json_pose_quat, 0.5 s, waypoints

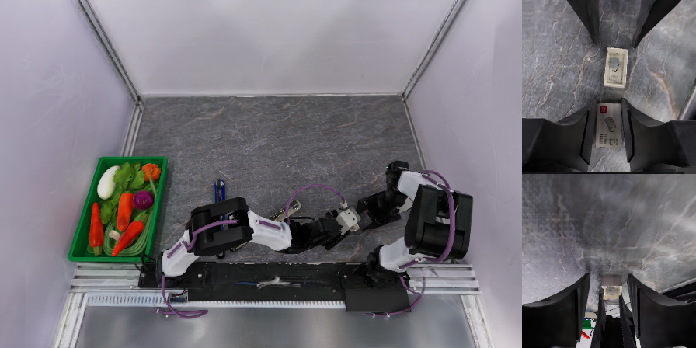R 180 -304 15, -6 12 -99, -93 -38 1, 49. L 142 -212 22, 41 -74 -53, -88 -48 0, 31. Camera -161 14 954, 48 2 -87, 1 -100 -2
{"right": {"position": [0.180, -0.304, 0.015], "rotation": [0.032, -0.828, 0.556, 0.058], "gripper": 0.049}, "left": {"position": [0.142, -0.212, 0.022], "rotation": [0.247, 0.754, -0.445, 0.415], "gripper": 0.031}}

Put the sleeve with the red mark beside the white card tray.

{"right": {"gripper": 0.050}, "left": {"position": [0.144, -0.212, 0.021], "rotation": [0.245, 0.756, -0.429, 0.429], "gripper": 0.029}}
